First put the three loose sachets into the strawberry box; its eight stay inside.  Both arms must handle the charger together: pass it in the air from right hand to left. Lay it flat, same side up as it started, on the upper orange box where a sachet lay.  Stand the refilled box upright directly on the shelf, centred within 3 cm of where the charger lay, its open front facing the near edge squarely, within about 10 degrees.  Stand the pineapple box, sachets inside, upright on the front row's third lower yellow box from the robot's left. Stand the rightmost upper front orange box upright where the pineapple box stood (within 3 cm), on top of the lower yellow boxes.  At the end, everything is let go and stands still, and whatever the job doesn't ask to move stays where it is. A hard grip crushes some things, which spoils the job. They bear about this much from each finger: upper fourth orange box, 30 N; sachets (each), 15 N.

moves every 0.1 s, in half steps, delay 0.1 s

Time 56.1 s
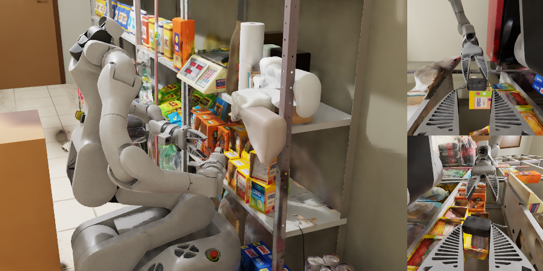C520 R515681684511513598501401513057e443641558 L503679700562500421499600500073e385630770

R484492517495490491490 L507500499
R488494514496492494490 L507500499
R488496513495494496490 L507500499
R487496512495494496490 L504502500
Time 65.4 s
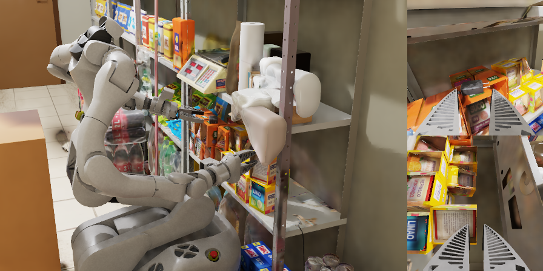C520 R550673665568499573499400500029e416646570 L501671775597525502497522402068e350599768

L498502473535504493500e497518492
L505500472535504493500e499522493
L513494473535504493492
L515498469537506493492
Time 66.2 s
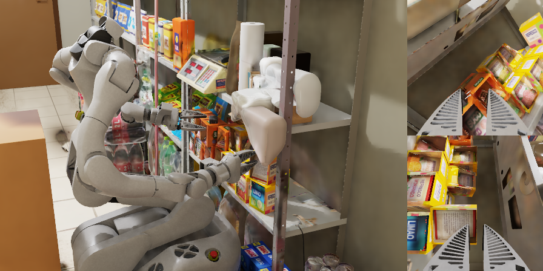C520 R550673665568499573499400500029e416646570 L505673759599514504494569428051e355607769

L542496459540506492500
L545492464540504492500e529546499
L546488471538504492492e527548496
L545492473536504491492
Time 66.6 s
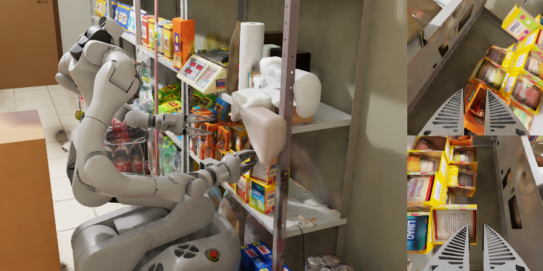C520 R550673665568499573499400500029e416646570 L512673748600508502494587450042e361614769

L547494480538504492500
L548492487538502492500
L531492497521500496500
L527494502519500497493
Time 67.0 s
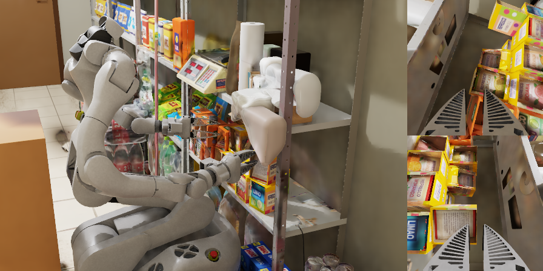C520 R550673665568499573499400500029e416646570 L520673743600503500497596471038e367622768

L526500493523502496493
L527502496523502496500
L518500503514500497500
L514500503510500497500
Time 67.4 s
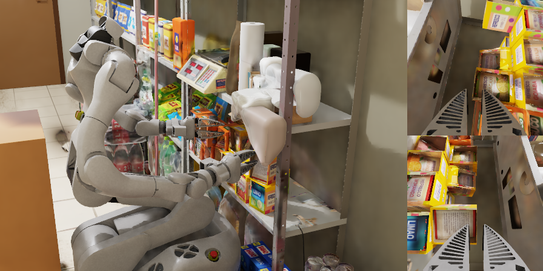C520 R550673665568499573499400500029e416646569 L524673741600501498499599486030e370625768

L513502499512500498500
L515502500512500498500
L513502501509500499500
L513502501509498499500
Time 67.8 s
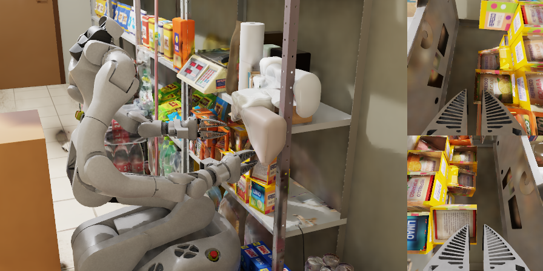C520 R550673665568499573499400500029e416646569 L526672740600499497501600493030e372627768

L511504500509498499500
L510502502509500499500
L509502504506500500500
L505504504
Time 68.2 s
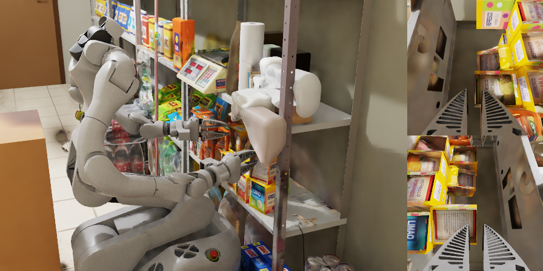C520 R550673665568499573499400500029e416646569 L528672739600498496501600499030e374628767

L502504505
L500504504
L500504504
L500504504
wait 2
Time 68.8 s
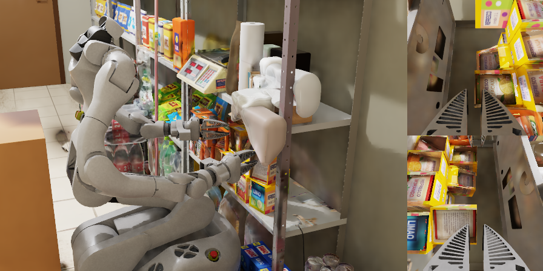C520 R550673665568499573499400500029e417646570 L528673739600499497501600499030e374629767

hold
R514500514 L515502500
R526500526 L530502499
R519494523 L524496499
R518494520 L522494498
R518498525 L524500494
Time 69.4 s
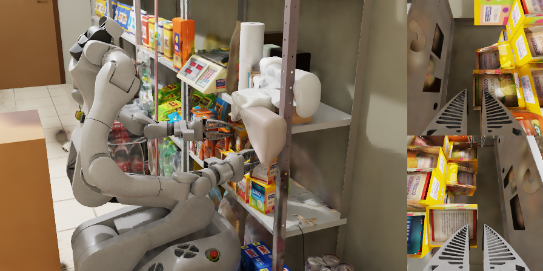C520 R554673668568500573499400500029e420649572 L533674740600499497501600499030e377631766

R520496525 L523496496
R512496518 L514496497
R503496510500498500471 L506496496502502501470
R497500507500498500471 L501498496502502501470
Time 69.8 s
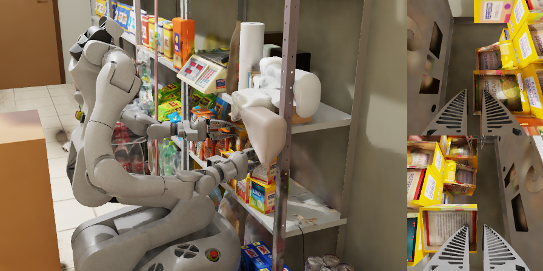C520 R557673670569500573499400500009e422650573 L536674739600500497500600499010e379632766

R497498507502498501491 L501496496501500498491
R498498506
R497498507
R496500505
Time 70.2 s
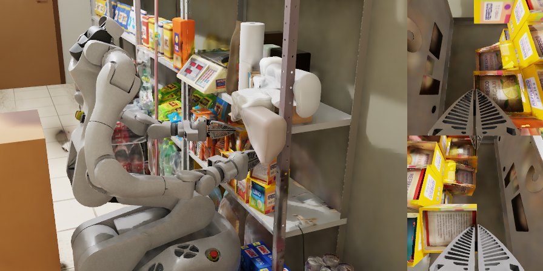C520 R557673671568499573499400500001e423650573 L536673739600499497501600500001e379632766

R496490505497500503499 L498496499
R499482504493500506499 L498490499
R501476496493500508499 L500486500
R502474494491502507499 L500484504
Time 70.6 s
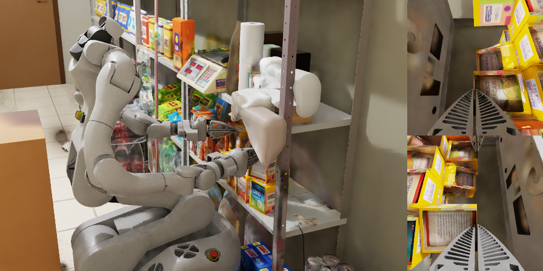C520 R556671672568504574503400503001e422650573 L536672738600499496501600500001e379632766

R501482496494502504499 L500488504
R502490494 L500494504
R503496493 L500498506
R503496493 L500498506
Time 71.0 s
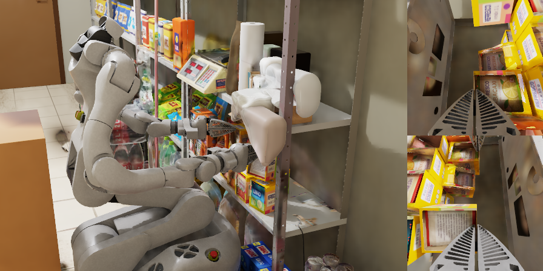C520 R556669672567509573506400507001e422649571 L536671738600499496501600500001e378632767

R505496493 L500498504
R505496493 L500498504
R501496496
hold
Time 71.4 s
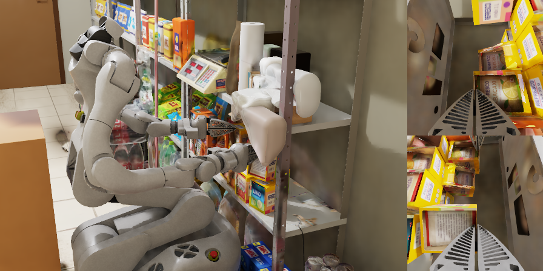C520 R556669672568509573506400506001e422648571 L536671739600499497501600500001e378631767

hold
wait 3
R514494476501506498499 L474500485
R528488451501512498499 L447500470
R520494467500508500499 L460504475
